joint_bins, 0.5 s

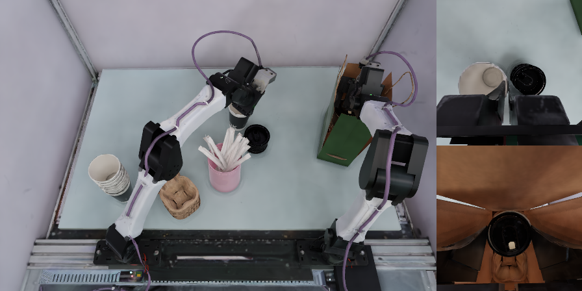R joints -13 103 74 -12 4 3, 471 -422 139, 72 -24 -65, -31 -95 1, 78. L joints -39 138 135 -49 5 6, 442 -77 142, 41 -46 -79, -73 -68 2, 5. Camera -171 7 957, 50 3 -86, 1 -100 -3

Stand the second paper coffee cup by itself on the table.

128 117 167 77 128 128 235 112 99 127 118 129 129 12
